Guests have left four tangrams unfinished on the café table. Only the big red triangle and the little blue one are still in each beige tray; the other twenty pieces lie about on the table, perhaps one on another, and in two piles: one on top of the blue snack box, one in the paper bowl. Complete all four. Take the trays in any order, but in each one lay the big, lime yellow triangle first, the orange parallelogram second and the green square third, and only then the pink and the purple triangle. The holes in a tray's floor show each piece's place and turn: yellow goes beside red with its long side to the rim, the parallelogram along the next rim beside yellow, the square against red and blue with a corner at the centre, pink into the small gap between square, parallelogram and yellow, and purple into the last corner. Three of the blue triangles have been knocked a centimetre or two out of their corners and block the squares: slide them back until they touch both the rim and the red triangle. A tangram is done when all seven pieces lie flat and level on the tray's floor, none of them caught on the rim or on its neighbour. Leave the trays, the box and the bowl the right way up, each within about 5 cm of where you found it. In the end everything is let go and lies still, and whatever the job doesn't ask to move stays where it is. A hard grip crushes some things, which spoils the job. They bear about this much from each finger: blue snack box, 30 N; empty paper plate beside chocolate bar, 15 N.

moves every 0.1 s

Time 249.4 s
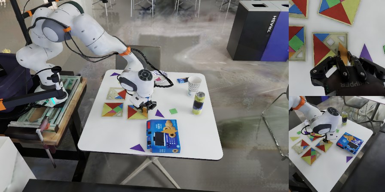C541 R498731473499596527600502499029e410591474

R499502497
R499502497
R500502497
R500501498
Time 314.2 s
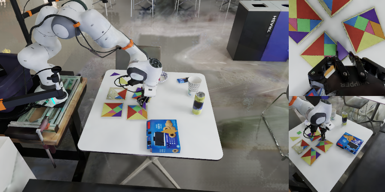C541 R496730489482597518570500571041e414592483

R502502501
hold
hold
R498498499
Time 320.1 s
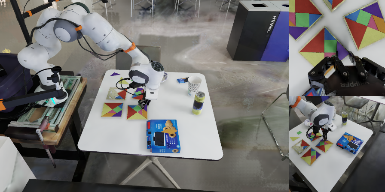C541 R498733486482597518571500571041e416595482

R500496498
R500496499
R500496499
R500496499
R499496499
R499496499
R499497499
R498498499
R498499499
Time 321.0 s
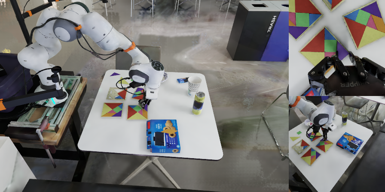C541 R499732486482597518571500571041e416594482

R497500500
R497500500
R497500500
R497500500
R497500500
R498500500
hold
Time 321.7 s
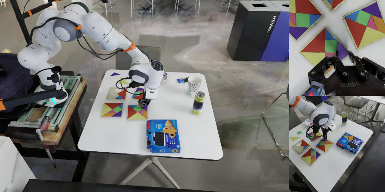C541 R498732486482597518571500571041e416594482

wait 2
R500498499
R500497500
R499497503502500502500
R497496507504500504500
R497496510505500505500
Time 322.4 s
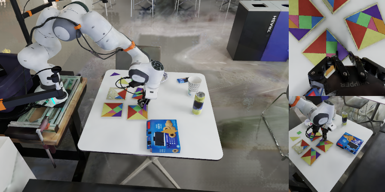C541 R496731486479596518570502571041e416594482

R500496512507500505500
R504496511506500503500
R508498509506500502500
R509501507505500501500
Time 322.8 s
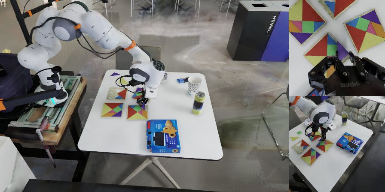C541 R495729487476595520570503571041e416594482

R509503506505500500500
R510505506504500499500
R510507506504500499500
R510507505504500499500
R510508505504500499500
R511507502504500499500
R513507500504500499500
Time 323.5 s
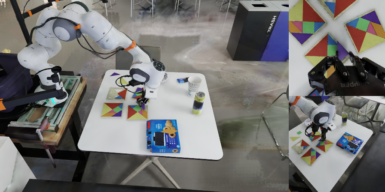C541 R494730487475595521571503571041e416594482

R514507498504500499500
R515507496504500499500
R514507497504499499500
R514507497504499500500
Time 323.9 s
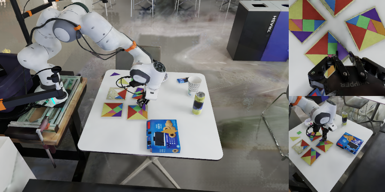C541 R495730485476595521571503570041e416595481

R512506499504499500500
R512506501504499500500
R511506502503499499500
R510506502503498499500
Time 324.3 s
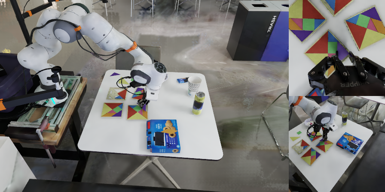C541 R496730485475595521572503570041e417596481

R510506503503498499500
R510506503503498499500
R509506503503499500500
R507504503
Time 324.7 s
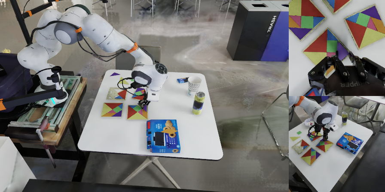C541 R497731485475594522571501571041e417597480

R504502503
R503501502
R500501502
hold
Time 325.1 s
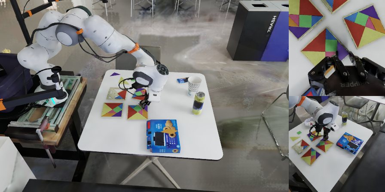C541 R499731485475594524570501571041e418598480

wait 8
R499499500
R499498500
R497497504501500501500
R496496507502500502500
R494495509503500503500
R495494509503500503500
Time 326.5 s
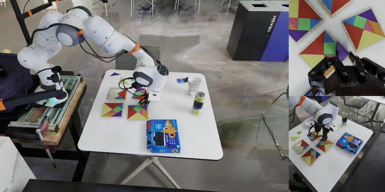C541 R497732488474593526571500571041e419599480

R497493505502500502500
R499494502
R500495499
R501497498
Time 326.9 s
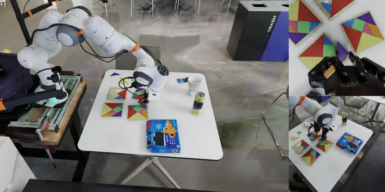C541 R497732490472592528571500571041e419599480

R501497497
R501498497
R501498496
R502499495
R502499493
R503499491
R504500489
R506500488
R507499488
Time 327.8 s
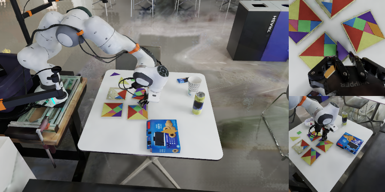C541 R497732488473592528571500571041e419599479

R507499488
R506499490
R505499491
R504499492
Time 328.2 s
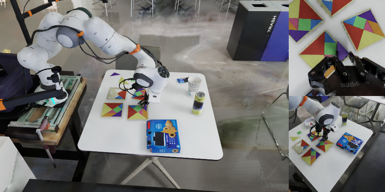C541 R498732487473592529571499570041e419600478

R504499493
R504499493
R502498495
R501499496
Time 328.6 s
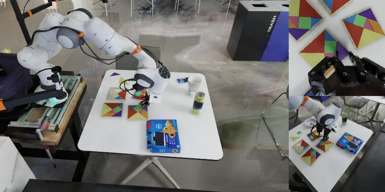C541 R499732486473592529571499570041e419601478

R500499498
hold
hold
hold
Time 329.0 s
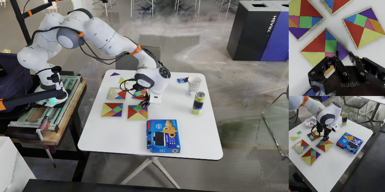C541 R499732485472592528571500571041e419601478

hold
hold
hold
hold
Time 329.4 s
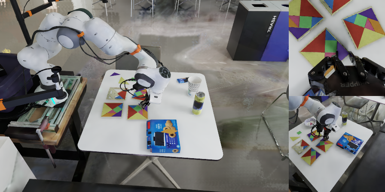C541 R499732486472592528570500571041e420601478

hold
R500499500500500500508
R500499500500500500507
R500499500500500500507
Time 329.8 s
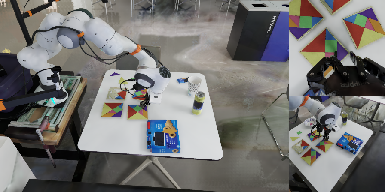C541 R499732486472592527570500571048e420601478

hold
hold
hold
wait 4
R499493503500500500525
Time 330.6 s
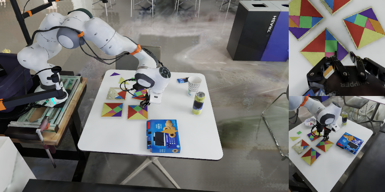C541 R499732486472592527570500571049e419601479

R498487506499501500525
R488483522497502498523
R477481538495503496514
R463484557493504494506
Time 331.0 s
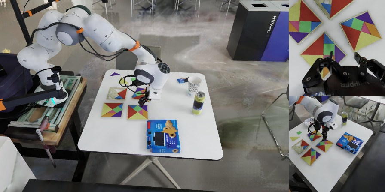C541 R497728491473593525571501570074e417596482

R453487568491506492500
R445491573490507492500
R441493572490507491500
R440494570490508490500
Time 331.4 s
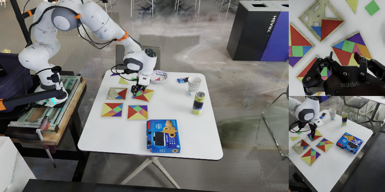C541 R486727514480597517574503567073e410585493

R441495567490508490500
R442495565490508490500
R444496563490508489500
R446500563490507489500
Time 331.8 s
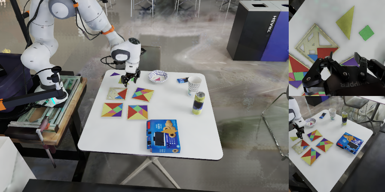C541 R471727536489599508579504561073e402577505

R447505562491507489500
R455514551493506490500
R463521539495505492500
R478523520498504494500
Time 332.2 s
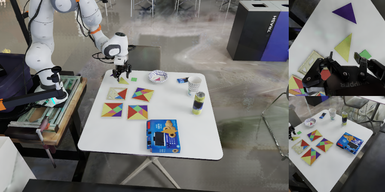C541 R458731553497600499582503558073e399576515

R489523507500503496500
R497518500501502498500
R499512498501500498500
R500507500
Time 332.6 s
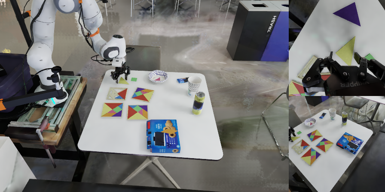C541 R456735553499600498582502557073e400577517

R500504503
R499503504
R499503504
R498503503
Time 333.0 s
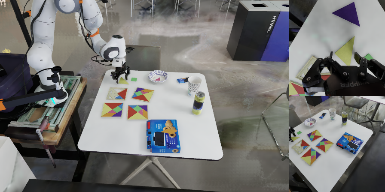C541 R457735554500600499582501557073e401578517

R497503501
R497502500
hold
hold
